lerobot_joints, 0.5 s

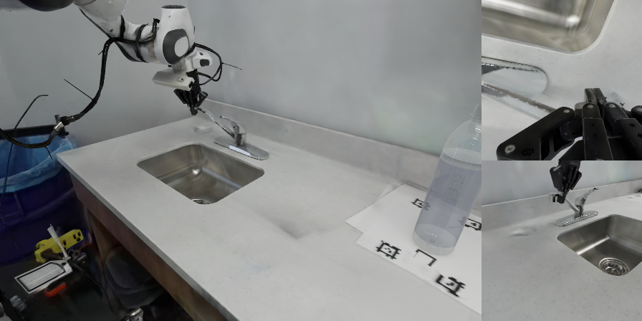R joints 17 29 4 -91 1 138 6, 714 266 128, 26 15 -95, -24 97 9, 0. Camera 78 -481 404, 69 57 -44, 64 -77 0
{"j1.pos": 16.5, "j2.pos": 28.6, "j3.pos": 3.9, "j4.pos": -90.9, "j5.pos": 1.1, "j6.pos": 137.9, "j7.pos": 5.8, "grip.pos": 0}

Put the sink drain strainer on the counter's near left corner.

{"j1.pos": 8.6, "j2.pos": 18.6, "j3.pos": 9.8, "j4.pos": -106.9, "j5.pos": 4.3, "j6.pos": 140.8, "j7.pos": -17.0, "grip.pos": 41}
